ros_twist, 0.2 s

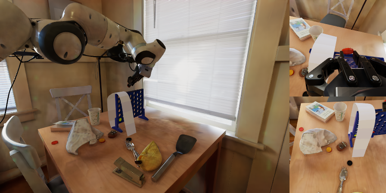R 778 220 297, 0 73 -69, 98 12 13, 30. Camera 174 -503 434, 70 68 -23, 70 -71 0

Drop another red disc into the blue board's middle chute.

twist: {linear: {x: 0.009, y: 0.016, z: -0.023}, angular: {x: -0.02, y: 0.10, z: -0.09}}
gripper: {position: 0.000}
